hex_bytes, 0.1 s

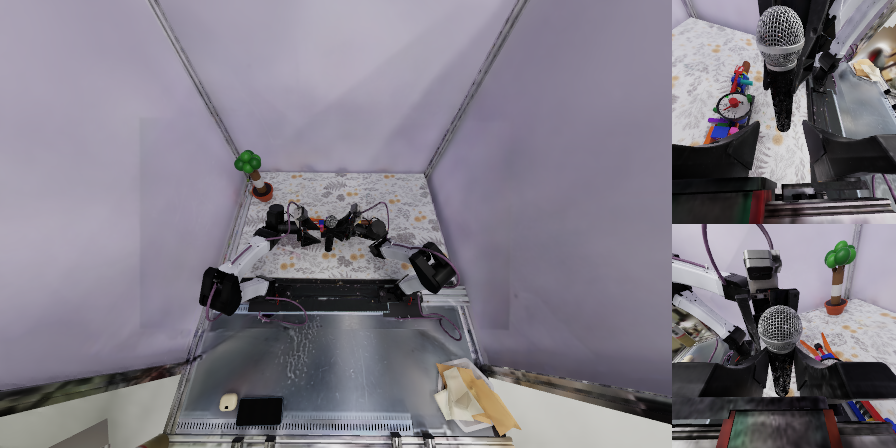R -24 736 404, -96 -18 21, 16 25 95, 38. L -79 771 394, 98 18 6, 10 -23 -97, 68. Camera 972, 0 87 50, 100 0 0

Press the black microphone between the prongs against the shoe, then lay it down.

800800800800800800FFF80080080080080080036C
